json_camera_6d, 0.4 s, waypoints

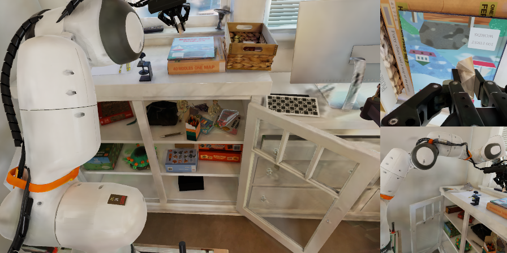R -39 -408 938, 30 50 81, -95 17 25, 21. Camera 853, -7 -76 -64
{"arm": {"position": [-0.039, -0.408, 0.938], "rotation": [0.011, 0.850, -0.527, -0.953, 0.169, 0.251], "gripper": 0.021}}

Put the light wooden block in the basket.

{"arm": {"position": [0.121, -0.437, 0.905], "rotation": [0.082, 0.951, -0.296, -0.968, 0.147, 0.204], "gripper": 0.000}}
